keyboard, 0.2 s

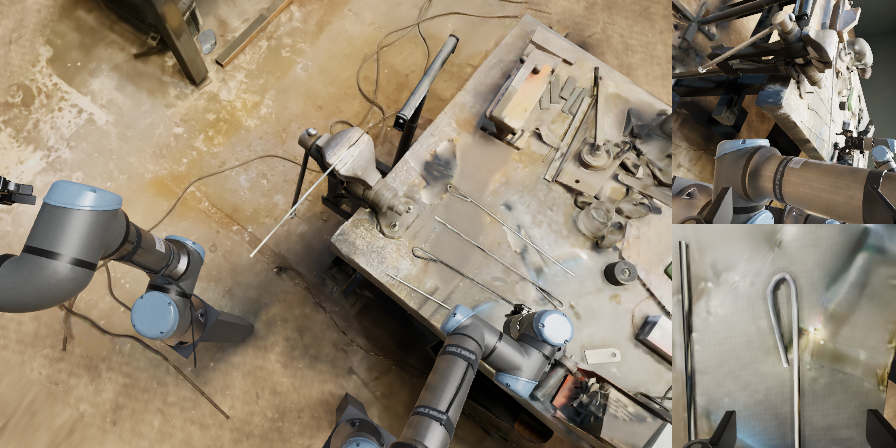R 449 1243 34, 0 100 0, -51 0 -86, 88. L -658 921 315, 87 50 0, 50 -86 -6, 88. Camera 1311, 0 96 26, 100 0 0

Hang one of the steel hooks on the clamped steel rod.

R> a2 f4 w1 x40
